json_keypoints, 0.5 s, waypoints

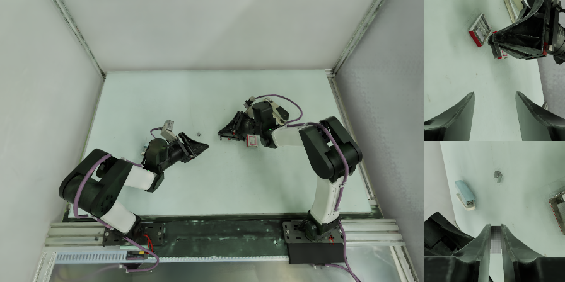R 371 -7 67, 40 79 -47, -2 -50 -87, 12. L 296 75 89, 68 -69 -26, -17 -49 85, 45. Camera -104 35 867, 48 0 -88, -1 -100 -1
{"right": {"points": [323.7, -101.6, 123.2, 371.8, 1.0, 80.8, 371.1, -14.8, 53.4]}, "left": {"points": [214.3, 157.6, 120.0, 290.1, 59.0, 117.2, 301.6, 91.1, 61.3]}}

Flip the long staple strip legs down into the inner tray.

{"right": {"points": [348.8, -112.5, 152.8, 394.5, -22.8, 85.9, 403.4, -43.8, 69.7]}, "left": {"points": [225.7, 161.6, 115.6, 281.8, 50.8, 98.3, 318.1, 99.4, 58.2]}}
